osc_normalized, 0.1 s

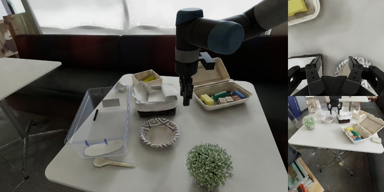R 526 -33 132, 0 0 -100, -63 78 0, 58. Camera 265 469 517, 57 -61 -55, -76 -64 -8

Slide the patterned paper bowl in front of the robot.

[0.028, 0.112, -0.065, -0.002, 0.000, -0.036, -0.37]
